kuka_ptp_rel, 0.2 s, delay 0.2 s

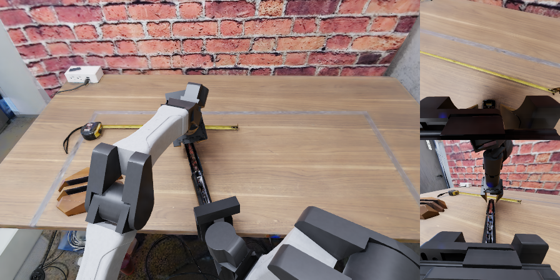R joints 51 119 38 66 32 8, 347 47 9, 92 31 -22, 32 -95 0, 34. L joints -17 147 131 -41 -20 -28, 581 118 27, 60 18 -78, 30 -95 1, 53. Camera 26 22 624, 69 3 -72, 3 -100 -2

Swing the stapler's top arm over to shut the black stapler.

R: GRIP(0.0)
L: PTP_REL {A1 -0.17, A2 0.10, A3 0.06, A4 -0.08, A5 -0.09, A6 -0.15}
L: GRIP(53.0)
